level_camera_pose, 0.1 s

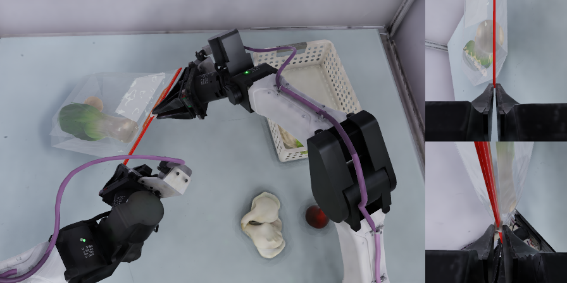R -108 654 406, -89 45 4, 42 87 -27, 10. L -169 655 275, -3 33 94, 60 76 -25, 2. Camera 809, 0 89 45, 100 0 0
R473664352411545504542587473010 L458664319497533594560576475002

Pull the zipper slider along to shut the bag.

R478669361412547508544586474000 L458666317500531595561575476000
